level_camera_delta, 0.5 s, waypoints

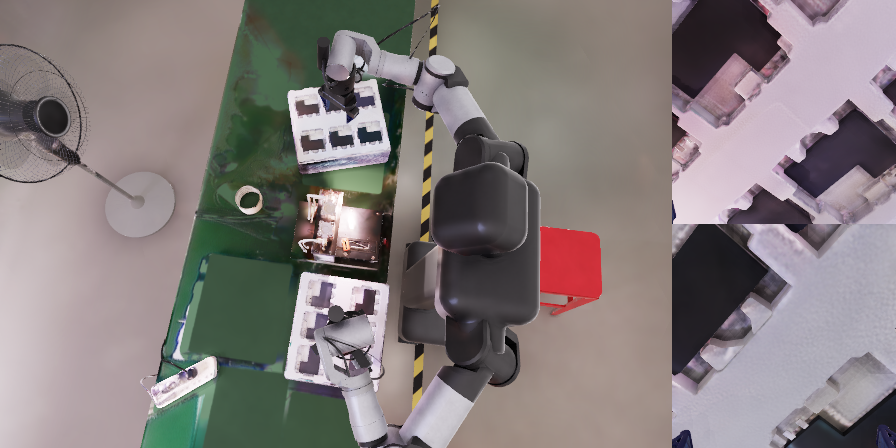R 12 1225 710, 0 100 0, 79 0 -62, 83. L 13 1182 2, 0 100 1, -81 1 -59, 102. Camera 1379, 0 97 26, 100 0 0

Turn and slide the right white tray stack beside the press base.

R499544507500500500499 L500500500500500500501
